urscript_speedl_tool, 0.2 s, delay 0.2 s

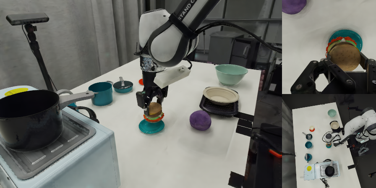R 32 370 578, 0 100 1, -75 1 -66, 64. Camera 441, -2 46 89, 100 4 0

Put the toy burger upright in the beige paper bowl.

speedl(in_tool([0.020, -0.277, -0.023, 0.00, 0.01, 0.41]), a=5)
rq_move(188)
